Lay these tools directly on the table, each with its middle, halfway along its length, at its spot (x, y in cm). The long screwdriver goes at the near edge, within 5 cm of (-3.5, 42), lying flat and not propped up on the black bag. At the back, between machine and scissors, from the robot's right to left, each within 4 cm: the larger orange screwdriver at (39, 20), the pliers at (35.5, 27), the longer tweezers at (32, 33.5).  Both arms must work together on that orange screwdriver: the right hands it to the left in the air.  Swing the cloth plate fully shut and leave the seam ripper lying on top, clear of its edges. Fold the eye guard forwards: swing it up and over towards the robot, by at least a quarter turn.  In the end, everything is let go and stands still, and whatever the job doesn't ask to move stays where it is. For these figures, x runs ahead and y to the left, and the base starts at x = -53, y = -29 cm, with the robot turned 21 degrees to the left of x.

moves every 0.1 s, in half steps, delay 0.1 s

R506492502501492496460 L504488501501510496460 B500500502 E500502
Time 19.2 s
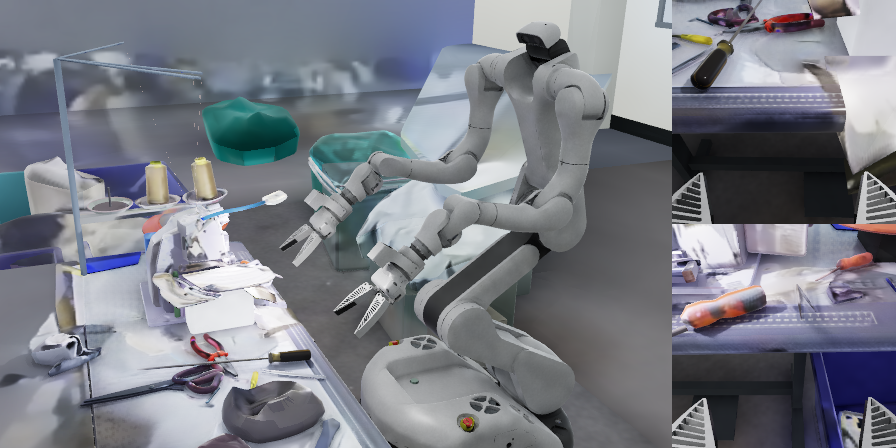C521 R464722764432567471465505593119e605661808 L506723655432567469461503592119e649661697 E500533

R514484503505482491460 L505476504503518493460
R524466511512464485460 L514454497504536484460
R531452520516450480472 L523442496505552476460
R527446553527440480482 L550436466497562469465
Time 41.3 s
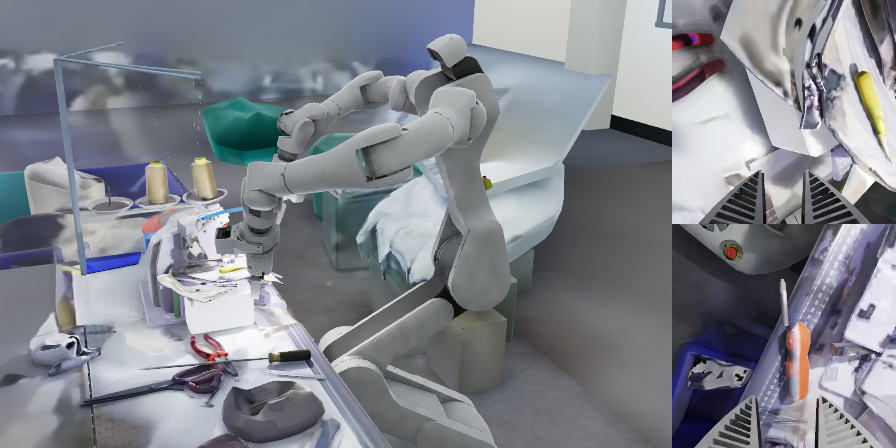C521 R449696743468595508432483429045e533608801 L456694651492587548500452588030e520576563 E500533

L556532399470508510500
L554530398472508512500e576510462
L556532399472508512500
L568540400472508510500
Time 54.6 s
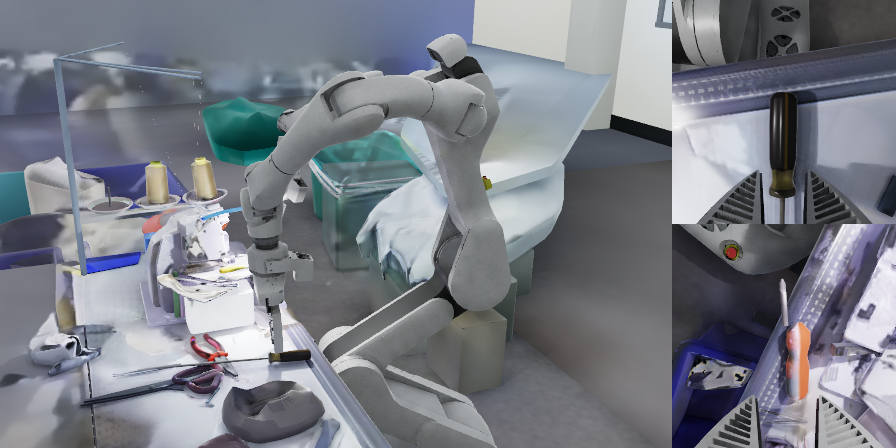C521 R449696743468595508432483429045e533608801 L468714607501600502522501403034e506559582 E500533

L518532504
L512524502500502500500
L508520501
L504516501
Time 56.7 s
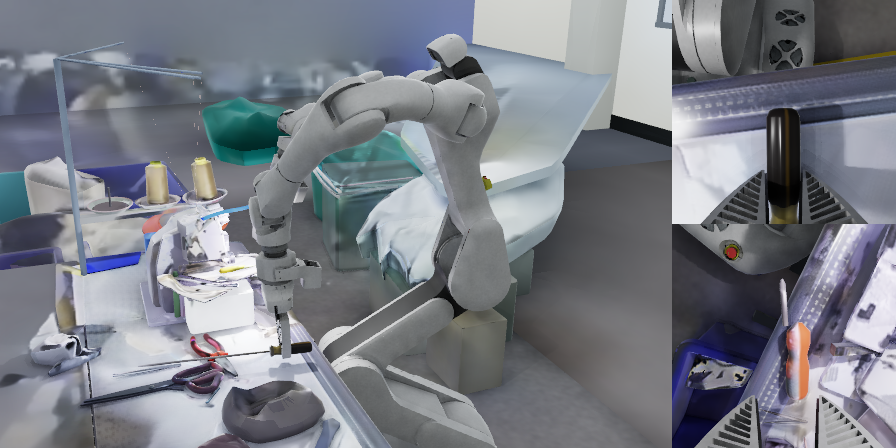C521 R449696743468595508432483429045e533608801 L472719609501600503524502403026e506561580 E500533

L496466497500438502490
L499466496500434502490
L499464496498434500490
L498464498498434500490
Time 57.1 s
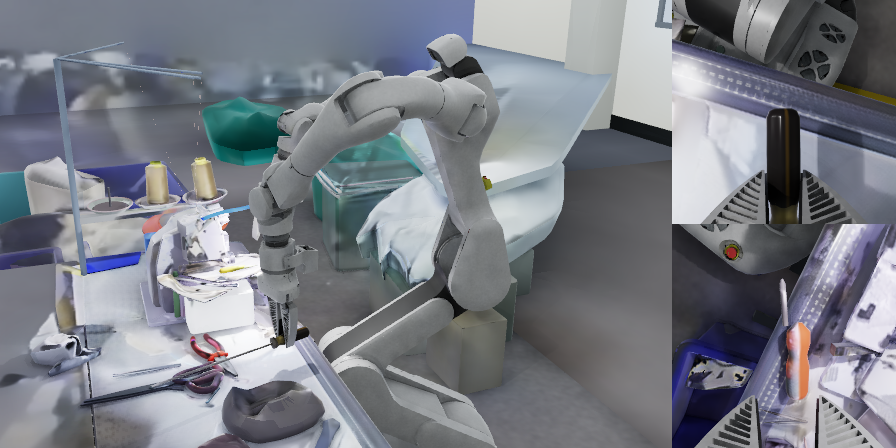C521 R449696743468595508432483429045e533608801 L474712609500600503566502425026e513558574 E500533

L496464499498434502490e535498466
L498466498498436502490e533502468
L506472497500438500490
L504478499500452500490
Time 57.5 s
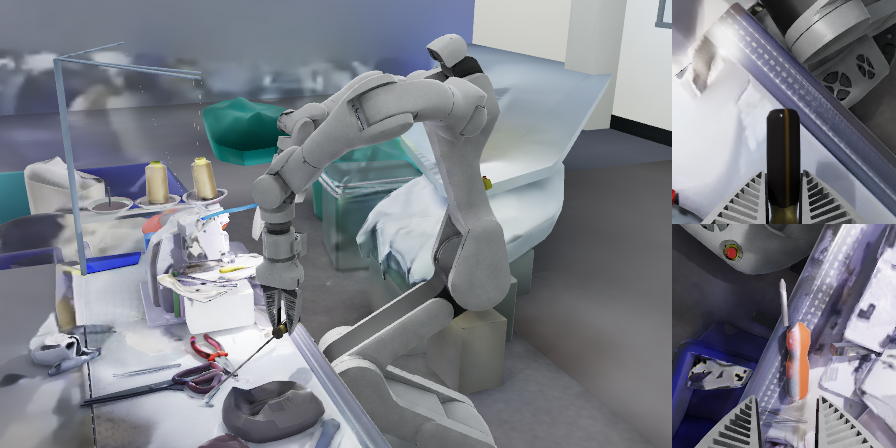C521 R449696743468595508432483429045e533608801 L476705610499600502593501464026e519557569 E500533

L500482498500464500490
L500486500500470500490
L502490500500472500490
L504496501498474500490
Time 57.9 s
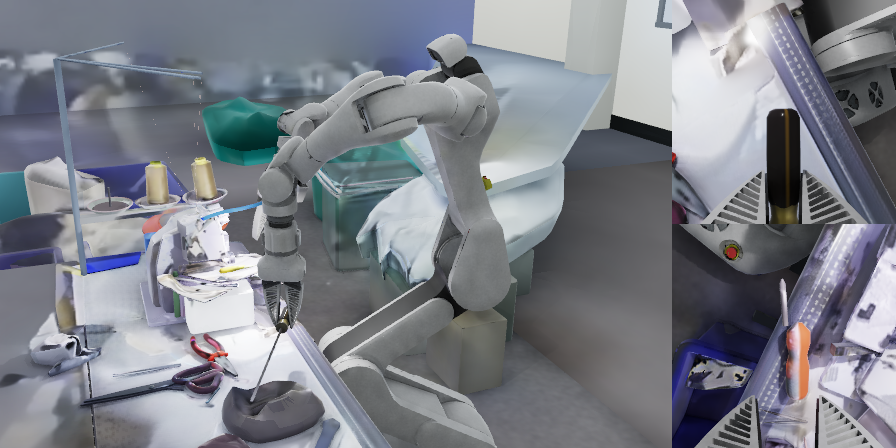C521 R449696743468595508432483429045e533608801 L477701611498600502599502490026e521557567 E500533

L504498499498474500490
L506502499500474500490
L506504501500472500490
L508508501500472498490
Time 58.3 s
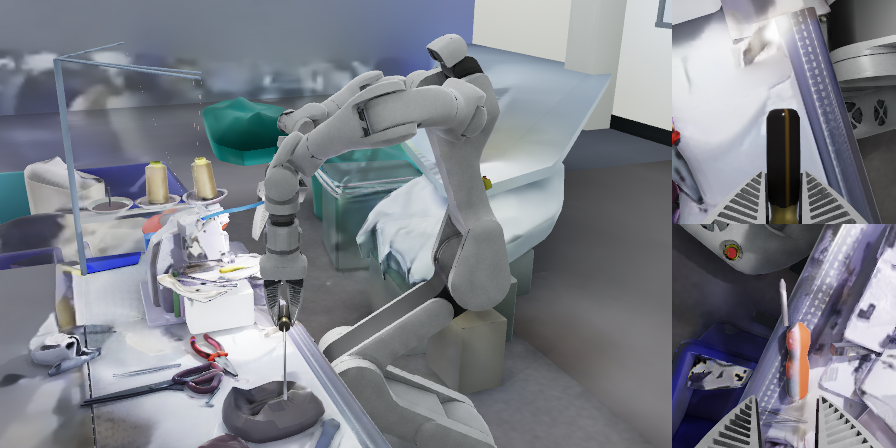C521 R449696743468595508432483429045e533608801 L477701612497600501600502509026e522559566 E500533

L510512499500474498490
L508518497498466498490
L508522497498460498490
L513556494498468498490
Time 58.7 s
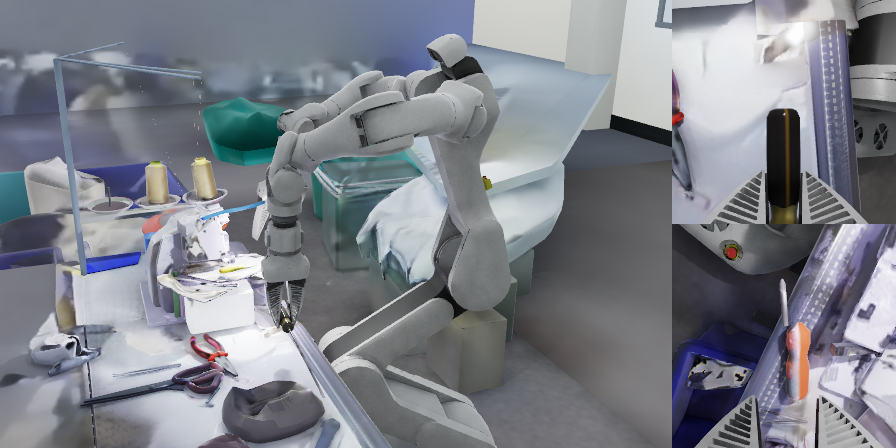C521 R449696743468595508432483429045e533608801 L477702613497600501596502528026e521562565 E500533

L513584494498478498490
L514584500501488496490
L510574503
L503552504
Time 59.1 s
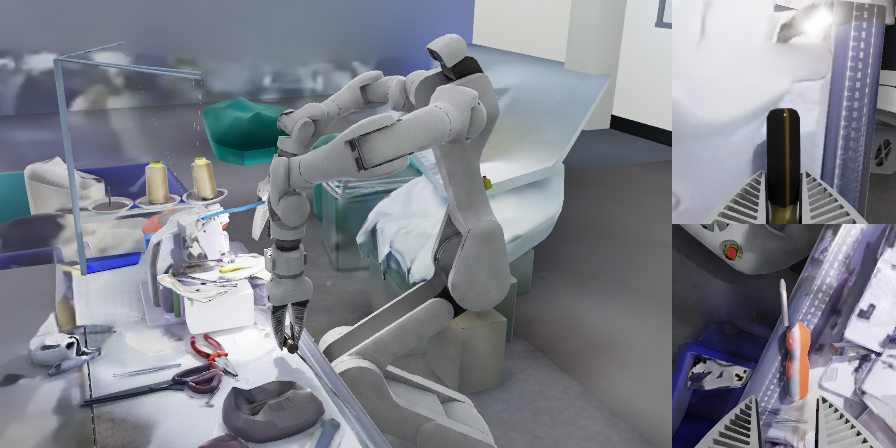C521 R449696743468595508432483429045e533608801 L479715613498600500589502545025e518572565 E500533

L504534503
L500516502
L500506502
hold
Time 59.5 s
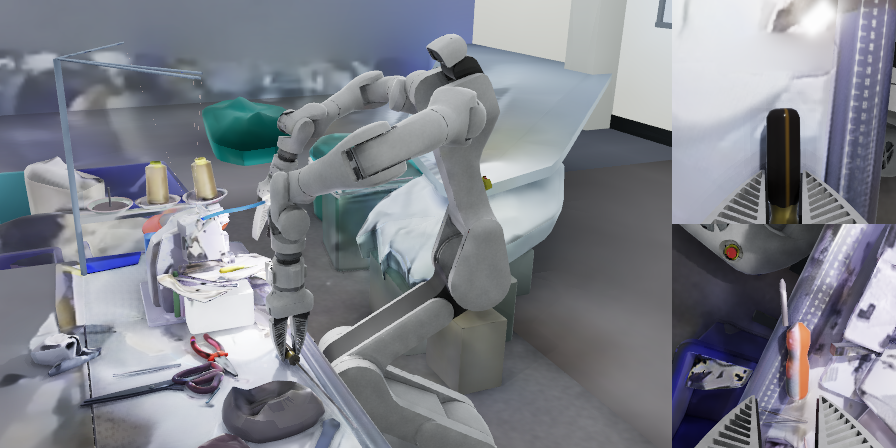C521 R449696743468595508432483429045e533608801 L479722613498600501589501545025e516576566 E500533

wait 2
R494512499 L498500502500502502526
R486524496 L498500500500502502526
R479546493 L502482502500500500522
R469560490 L502466500
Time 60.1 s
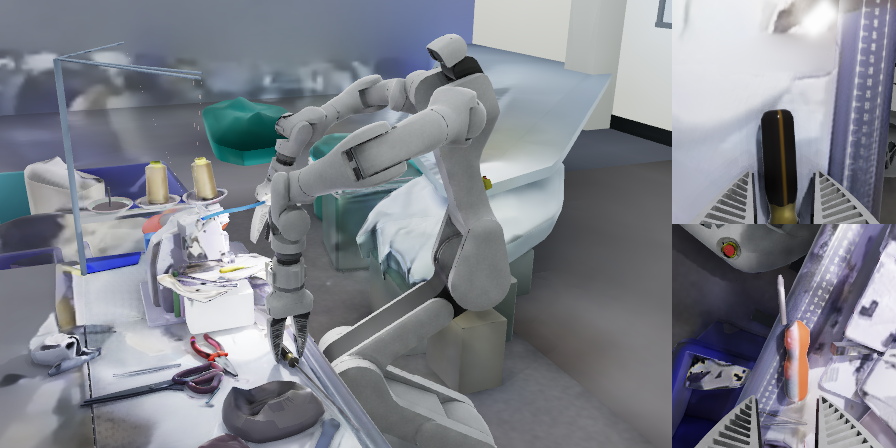C521 R447700743468594508431483429045e532613800 L479722613498600500590502544048e516576566 E500533

R473552488 L501430508506484499500
R480536487498498502500 L502404516514466498500e544456474
R491516493 L495386520520448503500
R498506498 L486372526524438505500
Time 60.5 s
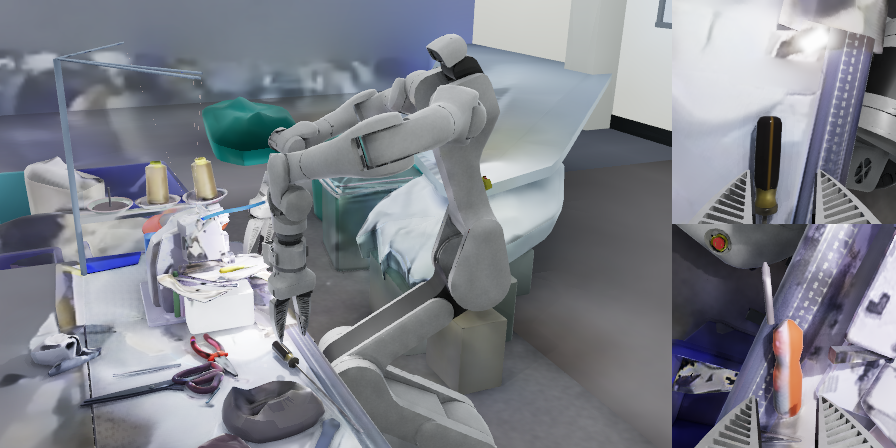C521 R442708741468594507432482429045e531621796 L481708618499600508580496559049e523570562 E500533

L493380523522440505500
L491390521519444509500
L486418514515460510500
L489446509509474507500
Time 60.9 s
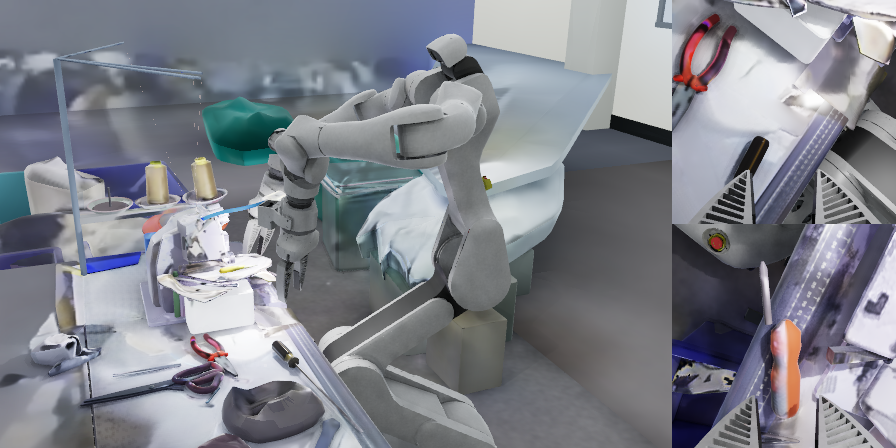C521 R441709741467594507432482429045e531622796 L479685626490597521551487585049e538565555 E500533

L495474505505488505500
L496490501
hold
hold
